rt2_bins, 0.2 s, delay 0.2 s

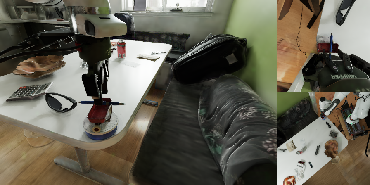R 446 -217 104, 1 0 -100, 78 63 0, 58. Camera 263 -508 317, 66 55 -51, 65 -76 3

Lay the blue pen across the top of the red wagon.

0 128 128 135 127 128 128 0
